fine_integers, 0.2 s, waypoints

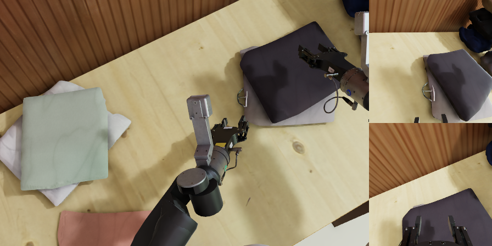R 426 -466 170, 84 -6 -54, -25 -92 -29, 47. L 389 -244 67, 50 -66 -56, -52 -75 42, 39. Camera 109 41 1092, 31 -17 -94, -48 -88 0
42596,-46587,16967,-25787,5567,-14345,4672,38874,-24399,6710,22872,-4547,9248,3852

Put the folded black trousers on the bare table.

42434,-46955,16817,-25827,5768,-14288,4603,38736,-24747,6378,22850,-4528,9209,3806
